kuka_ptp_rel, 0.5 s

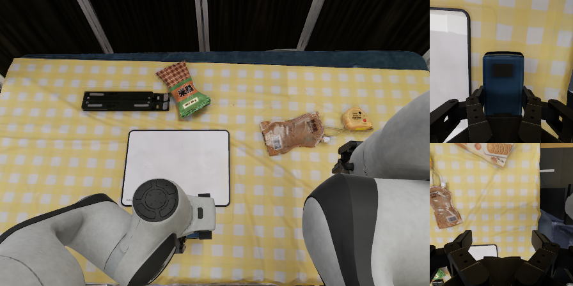R joints 0 -40 -1 -154 -1 113 46, 332 -256 308, 1 0 -100, -100 3 -1, 85. L joints -5 -2 -30 -164 -4 162 9, 297 53 63, 0 0 -100, -100 -8 0, 49. Camera 207 -50 858, 37 3 -93, 4 -100 -2

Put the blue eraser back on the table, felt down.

L: PTP_REL {A1 -1.02, A2 6.51, A3 -2.84, A4 -4.52, A5 15.72, A6 9.70, A7 -18.95}
L: GRIP(7.2)
